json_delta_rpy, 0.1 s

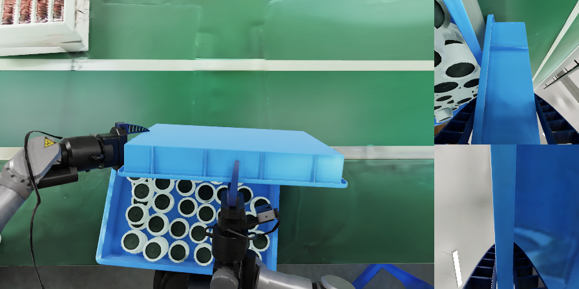R 397 -46 338, 90 -9 42, 42 -4 -91, 17. L 485 204 180, 29 -69 -66, 90 -5 44, 76. Camera 294 6 978, 23 -2 -97, -1 -100 2

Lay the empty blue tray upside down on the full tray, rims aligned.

{"right": {"position": {"x": -0.9, "y": -0.3, "z": 0.3}, "grip": 0.55}, "left": {"grip": 0.34}}
